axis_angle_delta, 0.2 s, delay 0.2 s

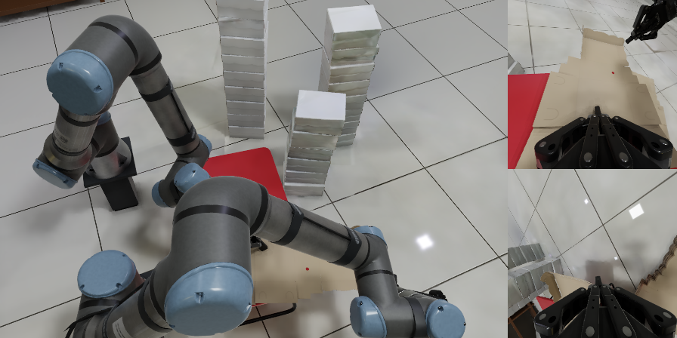R 603 -420 28, 2 50 -86, -40 -79 -47, 1. L 374 -195 17, 49 -37 -79, -28 -92 26, 0. Camera 189 -703 1088, 18 57 -80, 95 -31 0

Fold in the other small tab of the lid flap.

right position: 1.2 0.9 -1.3; rotation: 0.90 -0.34 -0.27 1.7; gripper: 0.0
left position: -0.2 0.1 -0.2; rotation: 0.48 0.87 -0.02 0.4; gripper: 0.0
